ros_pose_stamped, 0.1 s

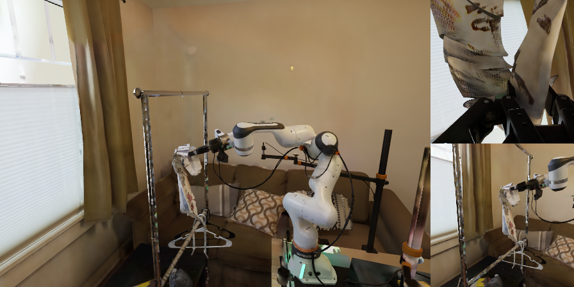R 593 -39 867, 82 52 -25, -47 85 22, 35. Camera 180 1098 1189, 23 -95 -22, -97 -24 0
pose: {position: {x: 0.5928, y: -0.0391, z: 0.8670}, orientation: {x: -0.131, y: 0.780, z: 0.236, w: 0.564}}
gripper: {position: 0.0348}

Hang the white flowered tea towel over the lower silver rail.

pose: {position: {x: 0.6158, y: -0.0433, z: 0.8396}, orientation: {x: -0.128, y: 0.777, z: 0.235, w: 0.569}}
gripper: {position: 0.0000}
